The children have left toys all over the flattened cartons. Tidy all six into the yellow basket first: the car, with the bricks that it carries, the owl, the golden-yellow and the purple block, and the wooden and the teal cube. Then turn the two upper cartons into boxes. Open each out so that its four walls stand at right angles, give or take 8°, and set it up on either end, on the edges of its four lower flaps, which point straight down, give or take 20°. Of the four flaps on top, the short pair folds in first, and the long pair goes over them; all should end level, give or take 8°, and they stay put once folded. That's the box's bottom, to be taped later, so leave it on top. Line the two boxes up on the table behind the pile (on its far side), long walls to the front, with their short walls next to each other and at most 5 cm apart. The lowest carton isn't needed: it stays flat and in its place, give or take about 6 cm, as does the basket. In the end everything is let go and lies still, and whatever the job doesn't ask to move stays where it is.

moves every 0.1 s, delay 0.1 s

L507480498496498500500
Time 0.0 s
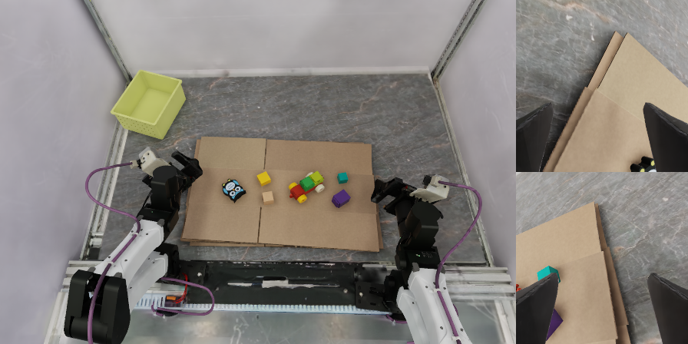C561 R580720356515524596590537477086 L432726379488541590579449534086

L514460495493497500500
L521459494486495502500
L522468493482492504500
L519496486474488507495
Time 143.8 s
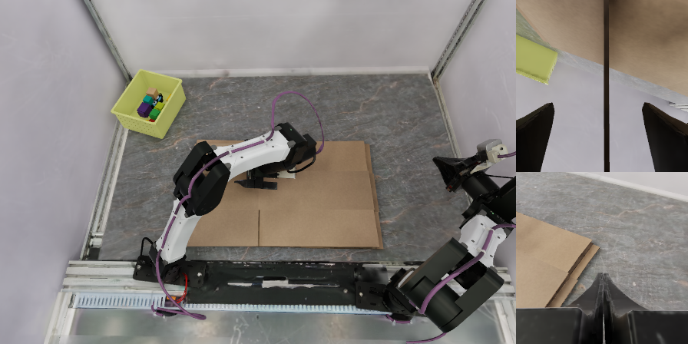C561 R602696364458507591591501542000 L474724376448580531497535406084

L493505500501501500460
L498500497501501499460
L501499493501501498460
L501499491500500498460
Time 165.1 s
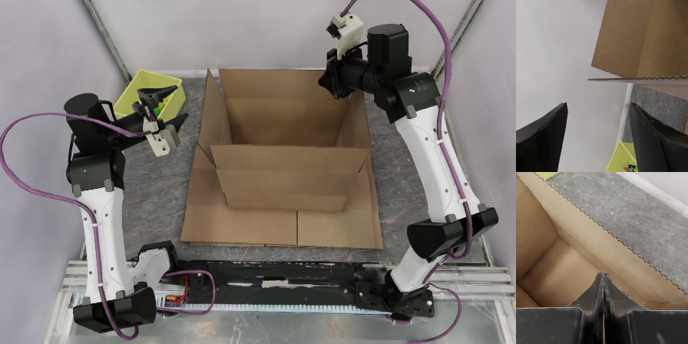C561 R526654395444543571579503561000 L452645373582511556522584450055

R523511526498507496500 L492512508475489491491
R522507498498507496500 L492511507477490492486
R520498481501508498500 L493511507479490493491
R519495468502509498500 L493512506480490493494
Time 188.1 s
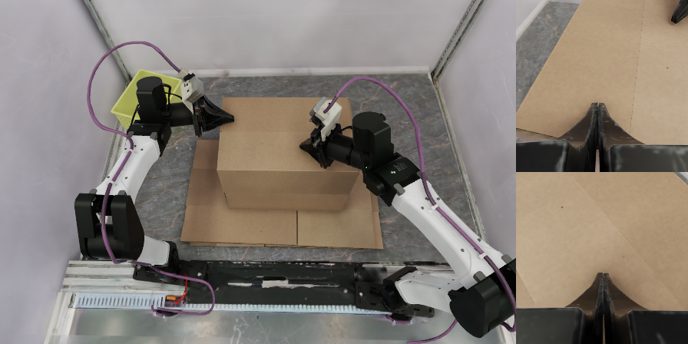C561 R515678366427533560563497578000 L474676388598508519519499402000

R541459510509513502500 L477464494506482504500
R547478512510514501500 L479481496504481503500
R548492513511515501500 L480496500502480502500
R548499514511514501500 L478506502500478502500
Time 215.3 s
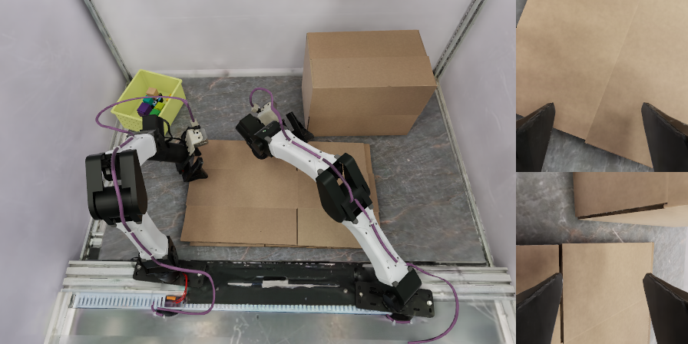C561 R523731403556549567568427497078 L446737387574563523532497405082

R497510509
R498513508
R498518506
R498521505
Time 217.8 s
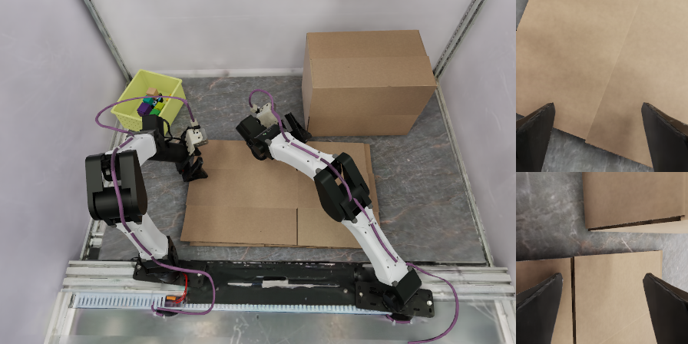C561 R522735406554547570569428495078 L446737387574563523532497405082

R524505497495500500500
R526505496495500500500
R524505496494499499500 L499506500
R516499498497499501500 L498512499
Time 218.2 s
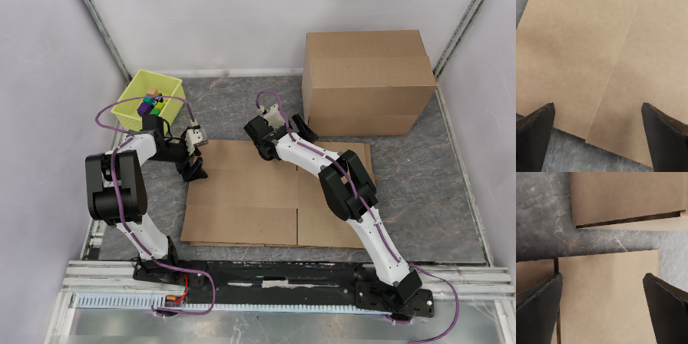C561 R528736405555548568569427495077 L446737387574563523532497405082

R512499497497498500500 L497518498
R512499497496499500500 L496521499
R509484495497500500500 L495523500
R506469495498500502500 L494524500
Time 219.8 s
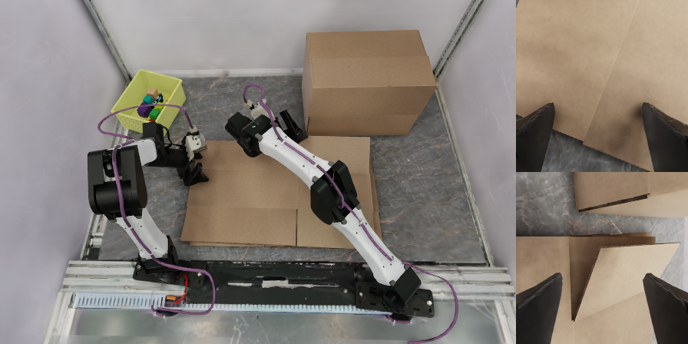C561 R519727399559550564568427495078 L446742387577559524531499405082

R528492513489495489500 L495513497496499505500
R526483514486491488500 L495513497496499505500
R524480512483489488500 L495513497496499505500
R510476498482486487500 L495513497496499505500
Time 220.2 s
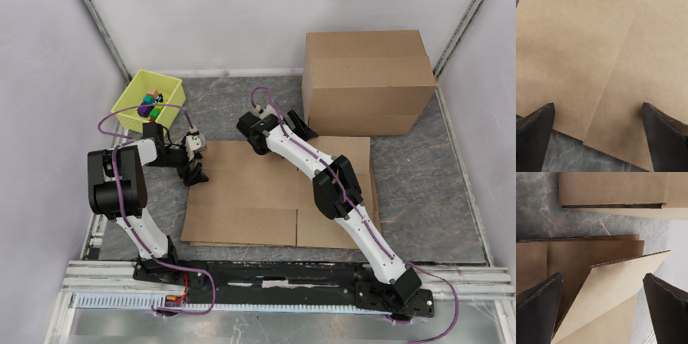C561 R527731402563550559559420504078 L446742387577559524531499405082

R499471485481484486500 L495513497496499505500
R492465476480482486500 L495513496496499505500
R490458470479481486500 L495513496496499505500
R491455464478480486500 L495513496496499505500
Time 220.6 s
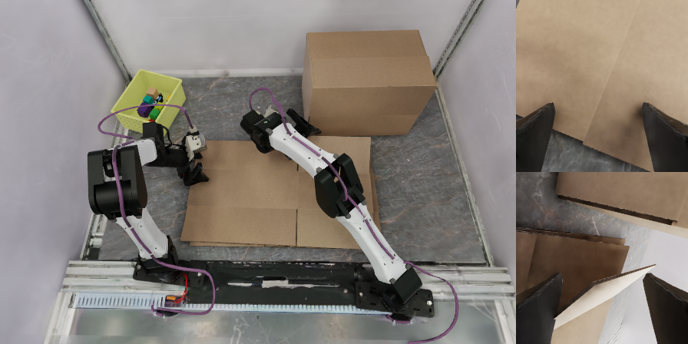C561 R531731402563553557548416525078 L446742387577559524531499405082

R493455461478480487500 L495513496496499505500
R495461459477480488500 L495513496496499505500
R496466458477480488500 L494513496496499505500
R495474457476481490500 L495513496496499505500
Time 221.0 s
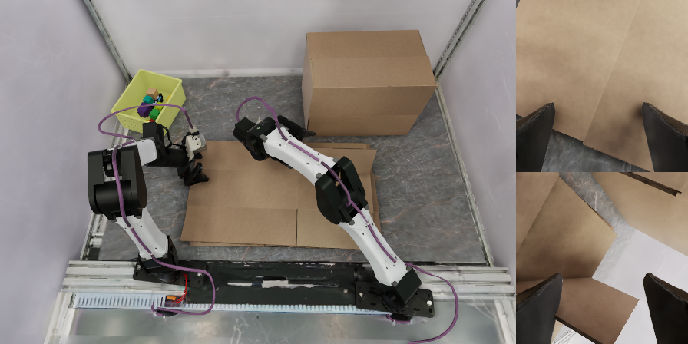C561 R527725394559558557533419549078 L446742387577559524531499405082

R494480456475482491500 L495513496496499505500
R483467460482483497500 L494494497496499505500
R473453464488483503500 L494475498496499505500
R477450463492486504500 L492460498496498504500
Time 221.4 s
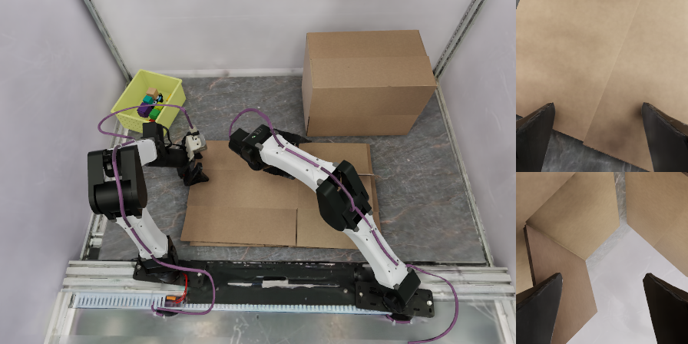C561 R523722383554566552516431571078 L446742387577560524531499405082

R484451462494489505500 L492447500498498503500
R495459464495492503500 L494445501
R512477465492496499500 L489449499502494498490
R525496464489499495500 L484455495504491496490
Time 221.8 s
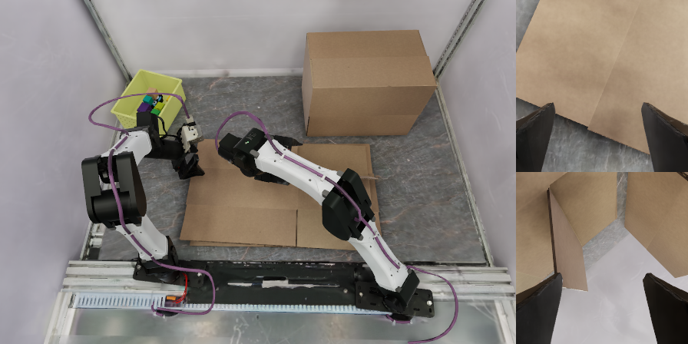C561 R517714376546571554511435575078 L444733387575562524532498405082

R532508464487500492500 L481456493505488493492
R522503473491500495500 L478456492508484490487
R511493484496500500500 L479460488509482486487
R502485492500500503500 L478465486509481483479
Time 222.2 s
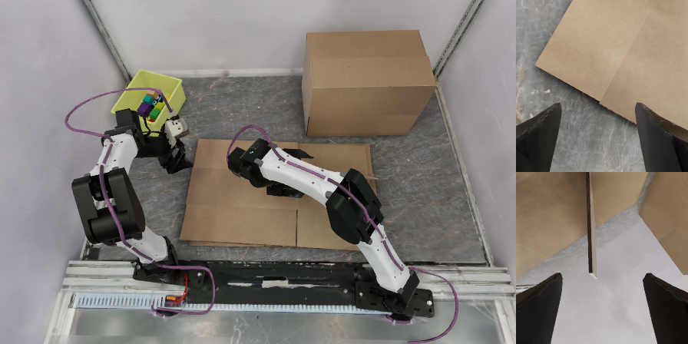C561 R525718366553572544505445584078 L436721386572558538545504411065

R501483494501500504500 L476464491512481483487
R501483494501500504500 L476463495514481483479
R501483494502500503500 L476462495516481483487
R501484495502499503500 L476461495517482483478
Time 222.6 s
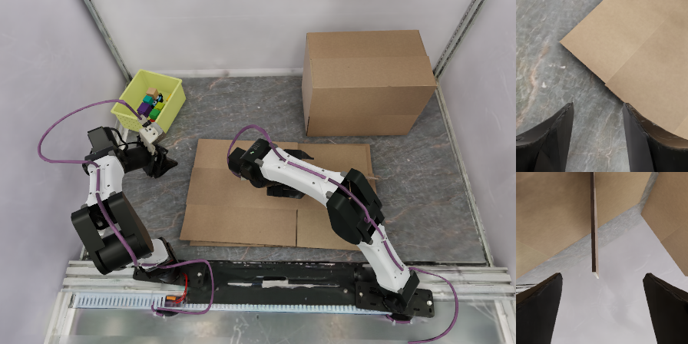C561 R525718366552573544506446584078 L425715382566546559565504424041

R501489496 L475460496517482484487
R501496496 L477461497516484485479
R500503497498500498500 L480464497515486487487
R500505497498500497500 L484467498513490489490
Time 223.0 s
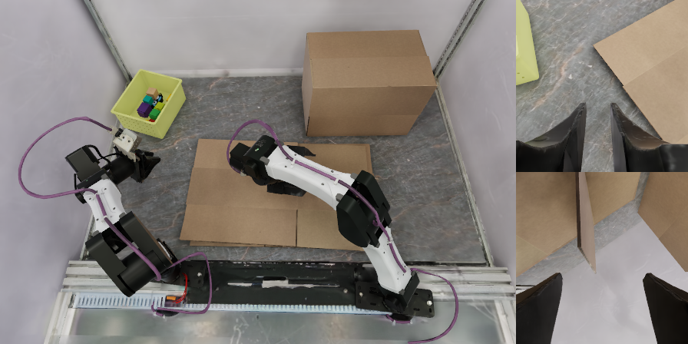C561 R525713365549574546508444582078 L416708379555529578581503442017

R500505498 L491473500510495492500
R499505500 L493476500509496493487
R499505501 L495479499508496494488
R499505501 L494481498508496495494
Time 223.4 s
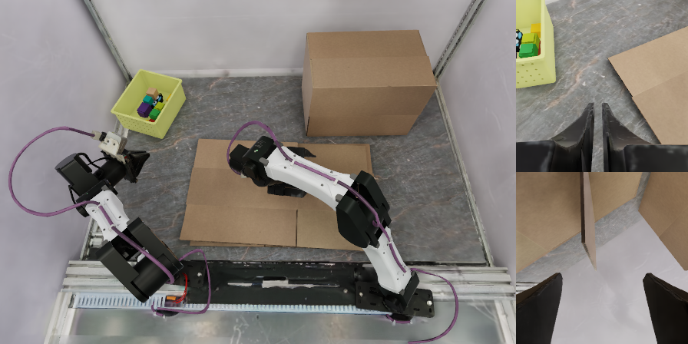C561 R526713364550574545507444583078 L411703379549519585587500450003

R499505502 L493479498507496497500
R499504502 L494480499507497497500
R499501502 L494482498506497497500
L495484498506497497500
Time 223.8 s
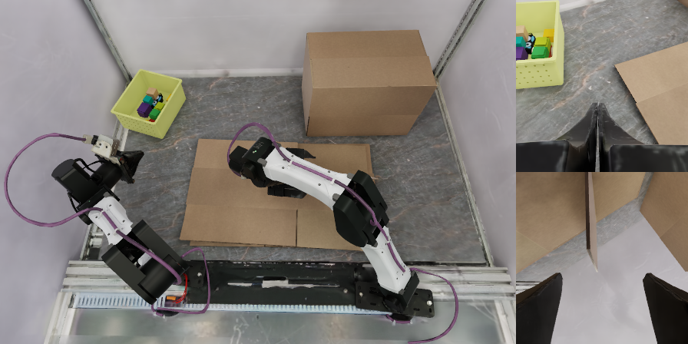C561 R526714364551574544506445583078 L408701378544513589590499456000

R499498501 L496485498505498498500
R499498501 L498486499505499499500
R499498501 L500487499504500500500
R499498501 L501490499503501501500
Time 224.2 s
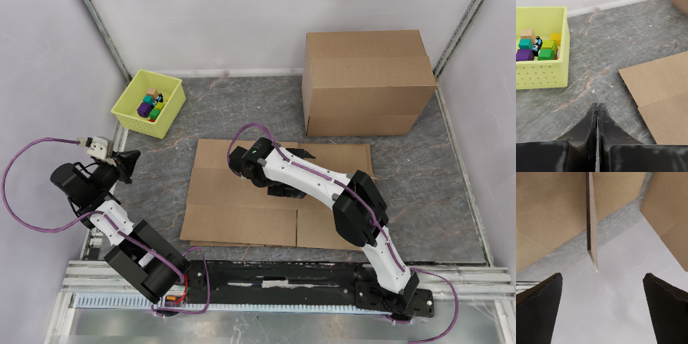C561 R526715364551574544507445583078 L406699378541509591591497459000

R499498501 L502491499
L502492499
L501492499
L501492500
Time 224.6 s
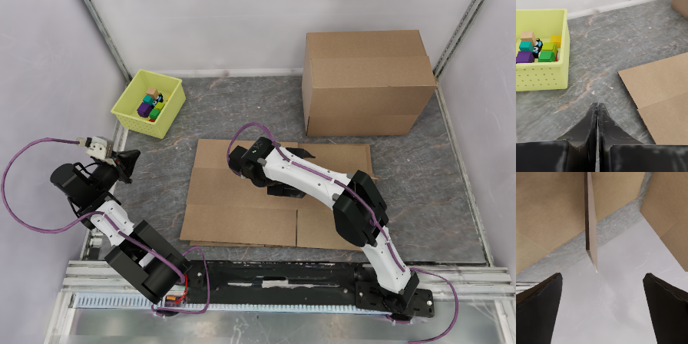C561 R525714364551574545507445583078 L407698378542508591591497458000

L500494500
L500496501
L499496501
L499497501
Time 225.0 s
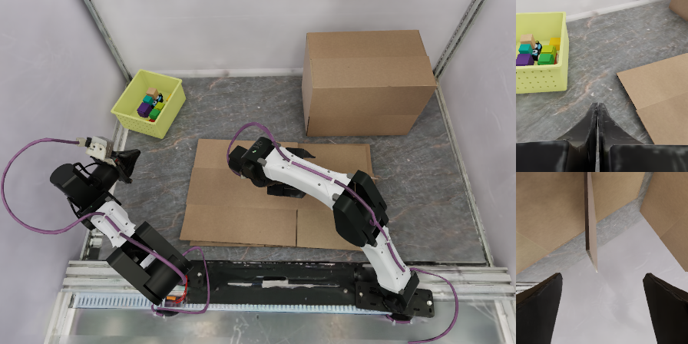C561 R525714364551574545507445583078 L407697378542508590591498458000

L499497501
L499497501
L499497501
L499497501
L499497501
L499498501
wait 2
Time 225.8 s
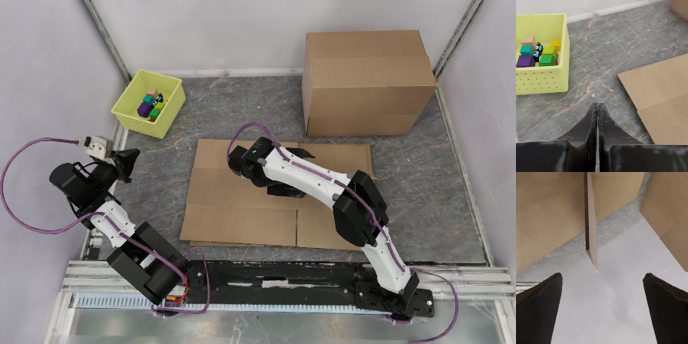C561 R525714364551574545507445583078 L407697378542507590591499458000

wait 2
R506514500497501497507
R512527500494502494507
R515532500493502493505
R522533507495500493500
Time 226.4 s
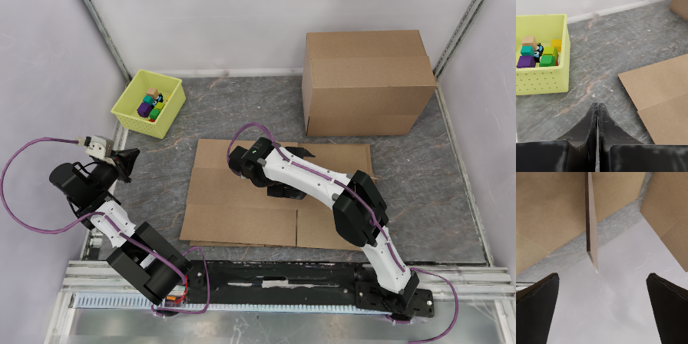C561 R525715364551574545507445583084 L407697378542507590591499458000

R525528514498499494500
R523518516500498496500
R519512517501498498500
R515509515502498499500
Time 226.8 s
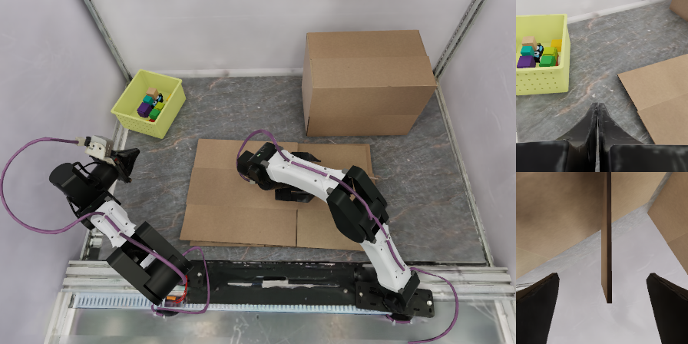C561 R531724366556572541504448586084 L407697378542507590591499458000

R514508512
R513507510
R513504509
R512503507
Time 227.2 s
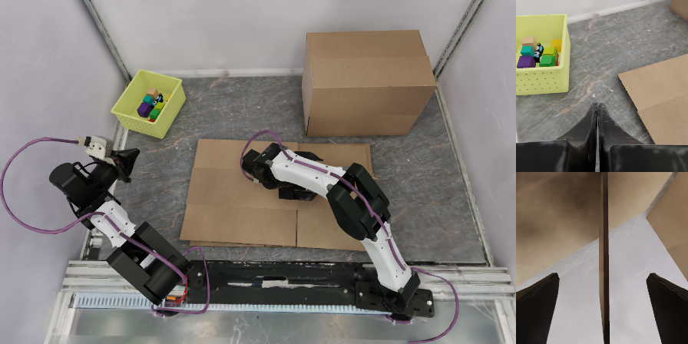C561 R534728369556572542504448585084 L407697378542507590591499458000

R509502503500500501460
R507502500500501502460
R505501498499501503460
R505500498499501502460
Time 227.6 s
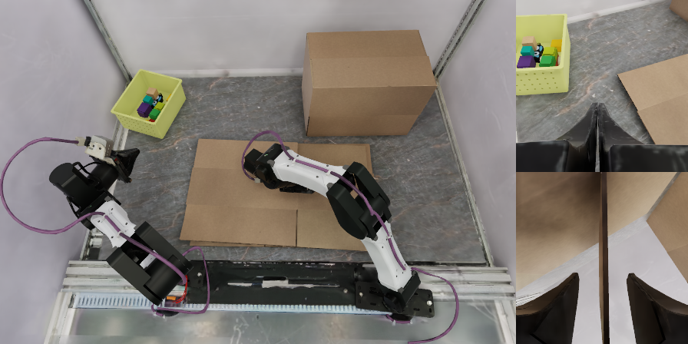C561 R534730370555572542504447585046 L407697378542507590591499458000

R506500497499501502460
R506500497499501502476
R507499497
R507499497
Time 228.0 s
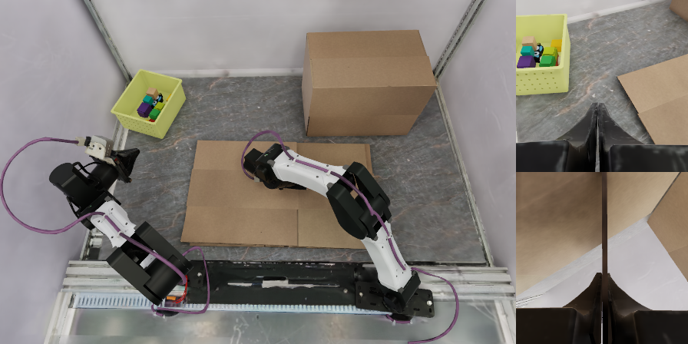C561 R534730370555572542505447584002 L407697378542507590591499458000

R507499497
R506499497
R505498498
R504499499
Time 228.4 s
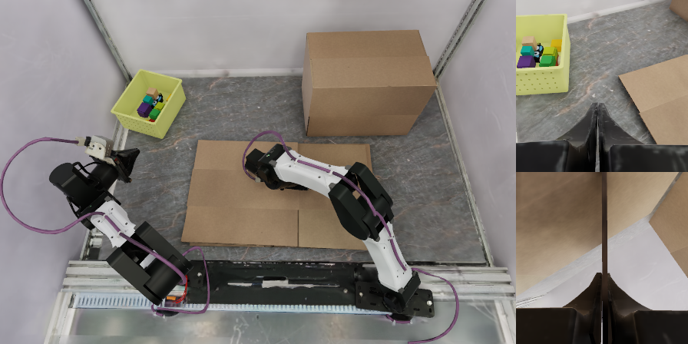C561 R535730369554573542506447584002 L407697378542507590591499458000

R502499499
R502500500
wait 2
R500486498499500507499
R500472495498500515499
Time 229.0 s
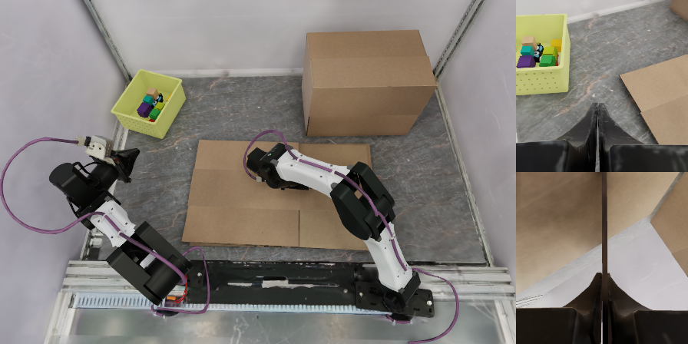C561 R535730369554574541506448585002 L407697378542507590591499458000

R495459494499501520499
R489451494501501522499
R486462496502501518499
R475471499504501520499
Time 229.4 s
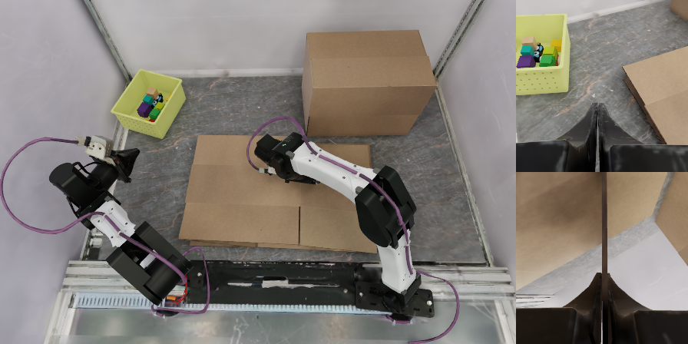C561 R537720367544581539514450586002 L407697378542507590591499458000

R467478500506502523499
R460476498507502526499
R456470497509502530499
R459469496509502531499
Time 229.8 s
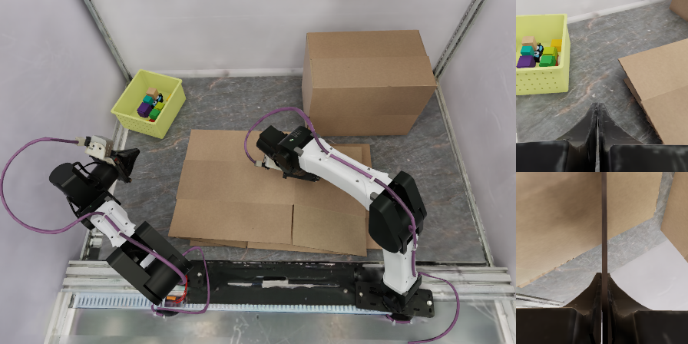C561 R533714365530587539523454585002 L407697378542507590591499458000

R462472496508503530499
R468476499506504530499
R473482502505505529499
R480484504505503529499
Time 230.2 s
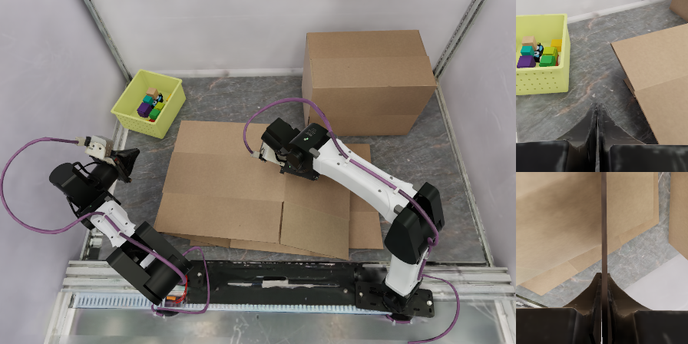C561 R528706362511590542534457583002 L407697378542507590591499458000

R486485504505501529499
R495483506506501530499
R498481509508499531499
R500481511509499531499
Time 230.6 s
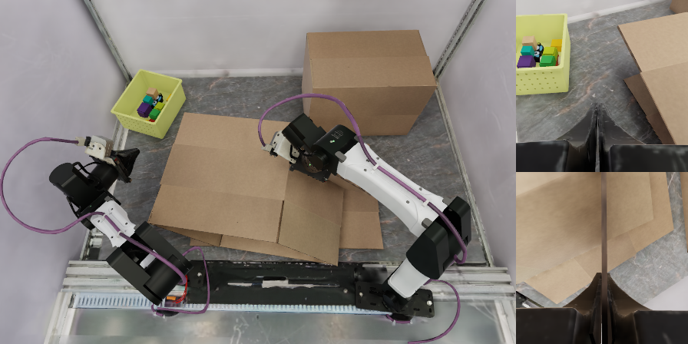C561 R530704360497591542544464582002 L407697378542507590591499458000

R501481513509498531499
R501481515510498531499
R501482515510497531499
R502483515510497531499
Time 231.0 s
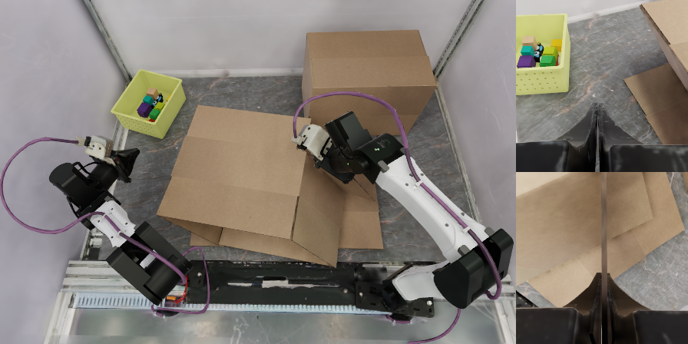C561 R540701357476586545555474579002 L407697378542507590591499458000

R502483514511496531499
R500484515511495530499 L515503500500503500500
R499484514511494528499 L530505501500506500500
R493483516511493524499 L534506501500507500500
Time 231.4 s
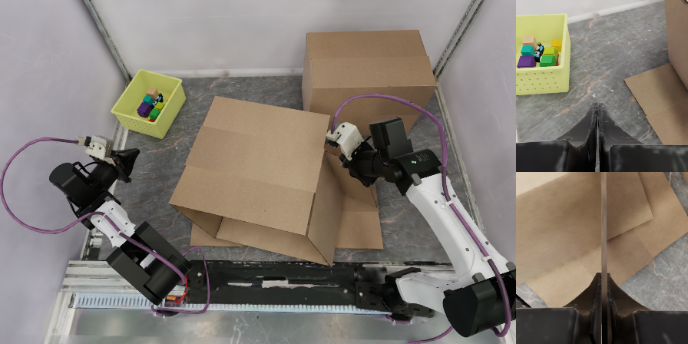C561 R548701356462578549563483576002 L407697378542507590591499458000

R494484515511493524499 L541511497499509499500
R497485514511493525499 L540515495498508497500
R496485513510493523499 L533516495498507497500
R500487513511494522499 L536516494498508497500
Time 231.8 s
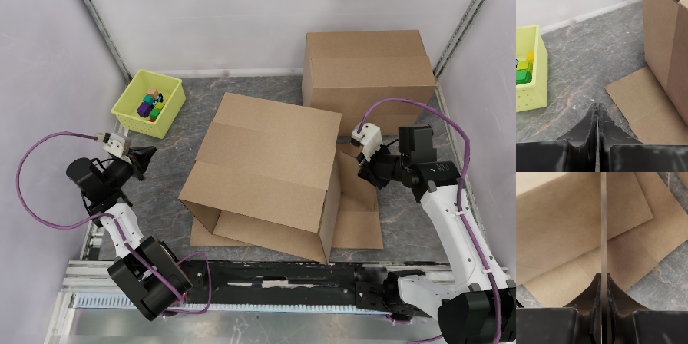C561 R554702356449568553567493574002 L421697379553507585585502447000

R502489514511494521499 L538514495498508498500
R501490512510494519499 L533514495498506498500
R496487512509494514499 L535514494498507498500
R489485512509493510499 L531514495498506498500
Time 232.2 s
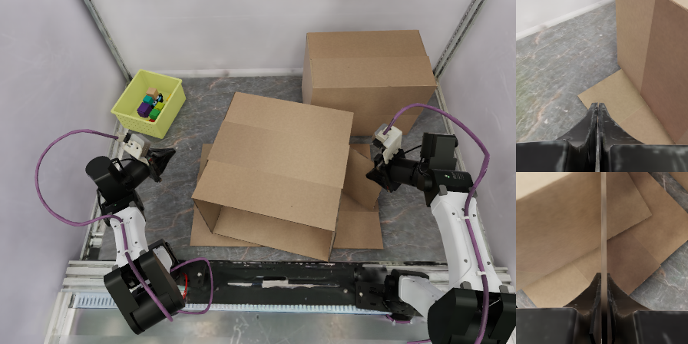C561 R560704357442558557570501571002 L433698378562506578578501438000

R486485512508493508499 L529515496498506498500
R486487511507493507499 L521513496498504498500
R487487510506493507499 L516512496499503498500
R487488510506494507499 L513512496498502498500
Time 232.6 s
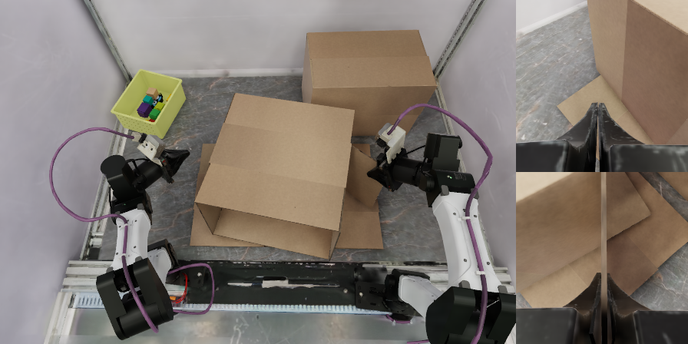C561 R560703357440556558570500572002 L441700377568506573573501431000

R488489509505494506499 L516512495498503498500
R490491507504495505499 L515512495497503498500
R493495504502497504499 L511513496497502498500
R495495502501498503499 L508513496497501498500
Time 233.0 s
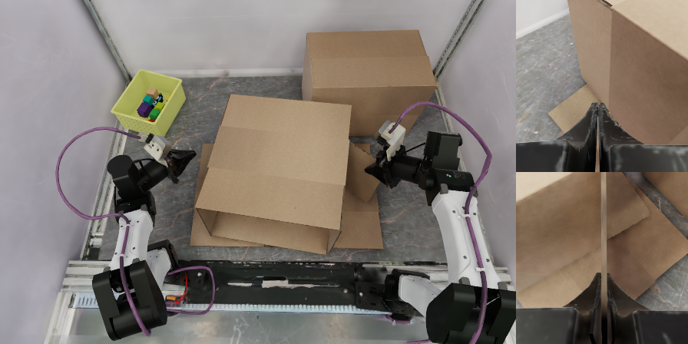C561 R558701359436551558567499574002 L446700376571505570570502428000

R496496500 L509514496497502499500
R498498499 L510514496497502499500
L509513496497502499500
L505512496
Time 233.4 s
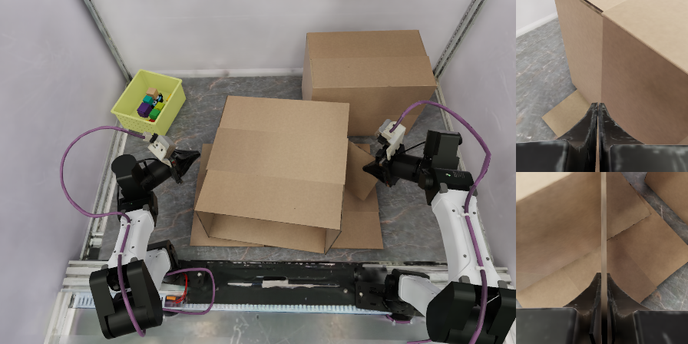C561 R557700360434548557565500576002 L449700376574505568568501426000

L502512496
L501512496
L501512496497499499500
L501512496497499499500
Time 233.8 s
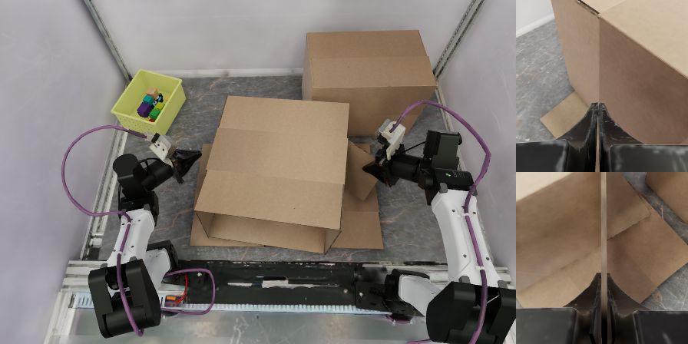C561 R557700360434548557565500576002 L450701376574505567567501426000

L501510496
L500504498
hold
hold
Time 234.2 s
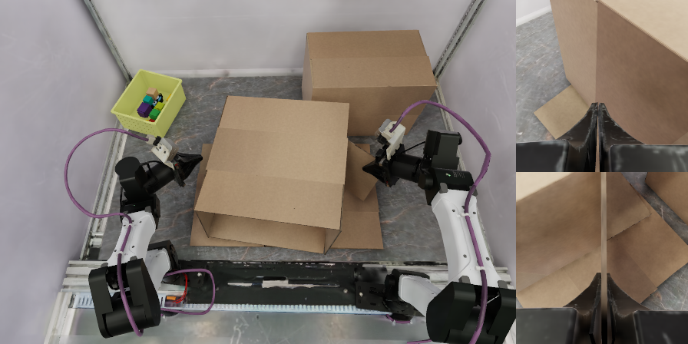C561 R557700360434548557565500576002 L450704375573507568568498426000

hold
hold
hold
hold
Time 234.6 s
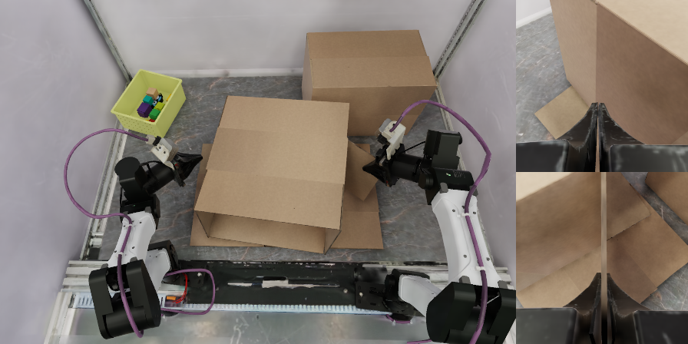C561 R557700360434548557565500576002 L450703375573506568568499426000

hold
L510501503500502500500
L518501506500503500500
L518501506
L517500506500502500500
L512498507
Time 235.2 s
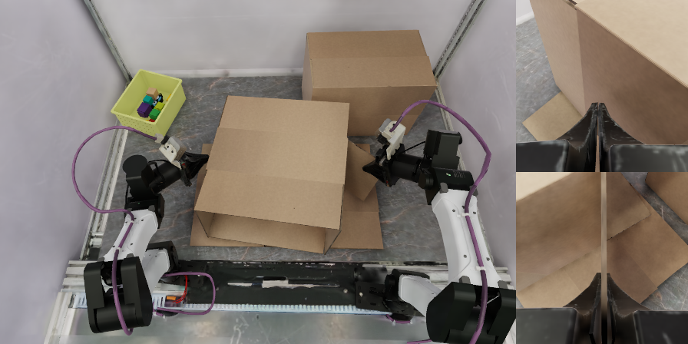C561 R557700360434548557565501576002 L455704375577507564564499423000

L511495506
L510496504
L508496503
L506496502
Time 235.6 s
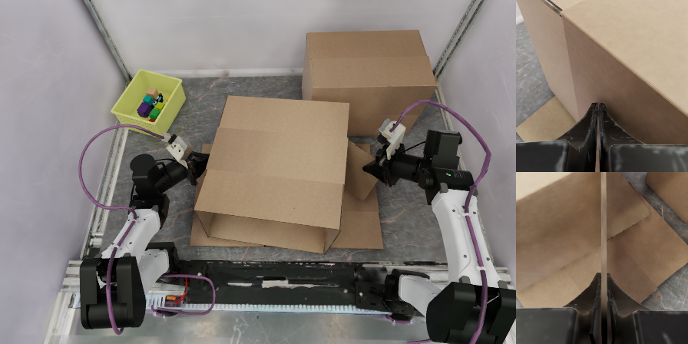C561 R557700360434549557565501576002 L459704376577507564564498423000

L508495500
L509495498
L511496495
L511498494500503499500
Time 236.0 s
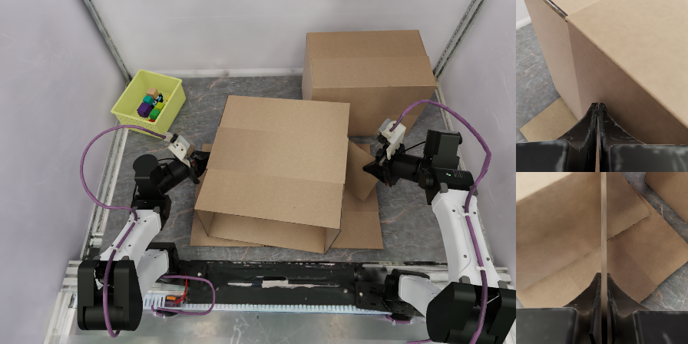C561 R557700360434549557566501575002 L460704377574507567568500426000

L510499493499504499500
L509500493499505499500
L509500493499505499500
L509500493499506499500
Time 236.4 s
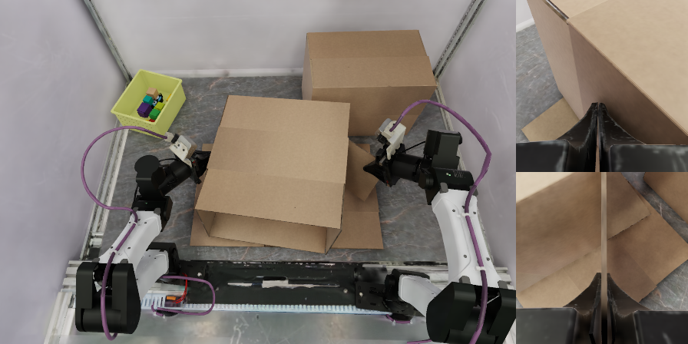C561 R557700360435549558566500575002 L460703377572506569569501427000

L509500493499506499500
L509500493499506499500
L509500493499505499500
R498500499 L508500494499505499500
R497500499 L507500494499505499500
R497500499 L506500495499504499500
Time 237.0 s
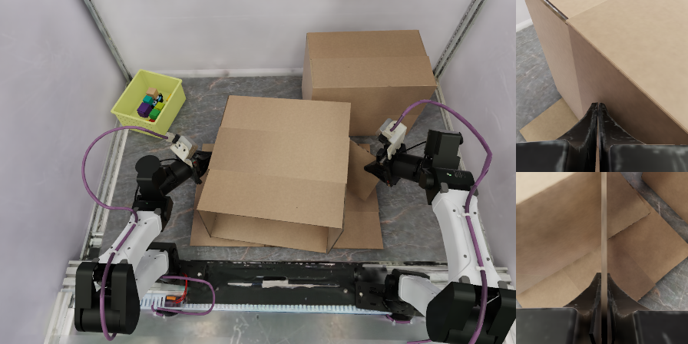C561 R558700360435550558567500574002 L460703377573506568568500427000

R497500499 L506500495499504499500
R491497497500496503499 L514500489498508499500
R486495495500494505499 L521500484498512498500
R485480493506493504499 L520484482498511498500
R484465491512492503499 L517468481498511498500
R483452483517491502499 L515454475498511498500
